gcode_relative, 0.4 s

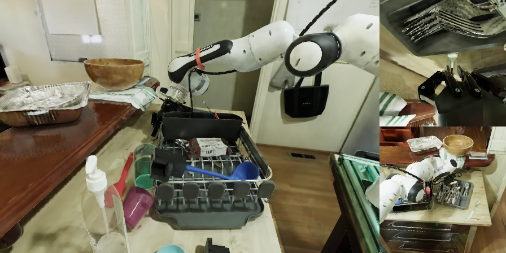R 810 -7 30, 19 55 -81, -97 24 -6, 27. Camera 382 615 452, 36 -82 -45, -91 -42 4

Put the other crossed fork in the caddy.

G91 G1 X0.5 Y-0.2 Z-9.3 A-0.1 B0.1 C0.2 S27.0
